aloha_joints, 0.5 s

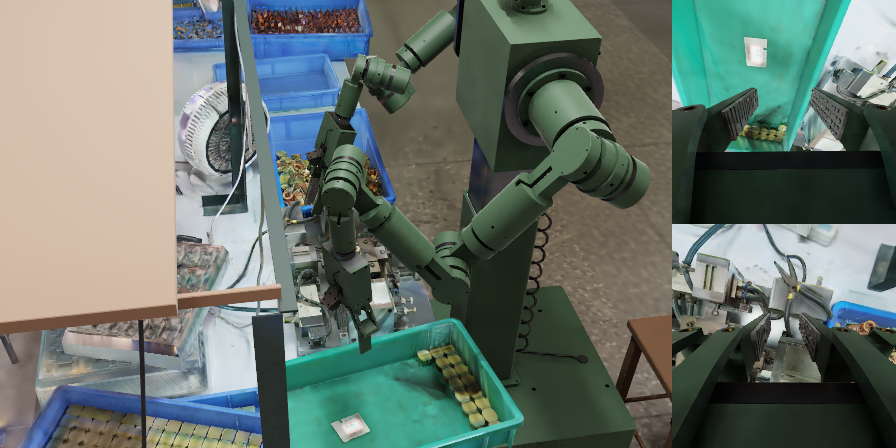R joints 147 -107 25 83 32 -108 -116, 427 -56 158, 30 7 -95, 22 -98 0, 36. L joints -124 -97 102 -104 -7 143 -43, 410 389 176, -9 -4 -99, 41 -91 0, 65. Camera 616 1510 1346, -12 -77 -62, -99 15 0
[-2.172, -1.698, 1.776, -1.807, -0.129, 2.495, -0.759, 0.77, 2.563, -1.861, 0.444, 1.452, 0.561, -1.888, -2.033, 0.42]

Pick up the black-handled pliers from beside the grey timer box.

[-2.172, -1.699, 1.776, -1.807, -0.129, 2.495, -0.759, 0.78, 2.513, -1.847, 0.414, 1.377, 0.512, -1.793, -2.065, 0.40]
